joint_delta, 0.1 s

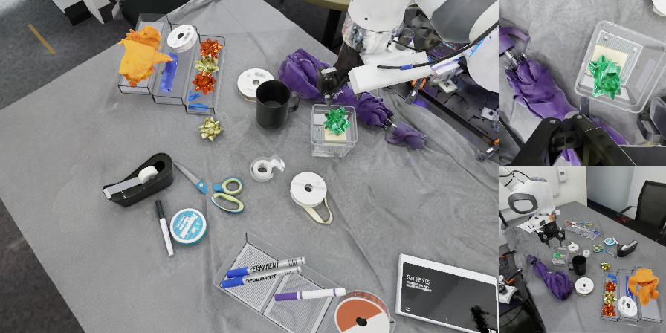R joints -31 3 9 -145 -2 148 95, 429 -175 162, 0 -1 -100, 89 -45 0, 63. Camera 902 52 777, -31 -34 -89, -74 67 0

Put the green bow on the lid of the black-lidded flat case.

R501518500501494517506499
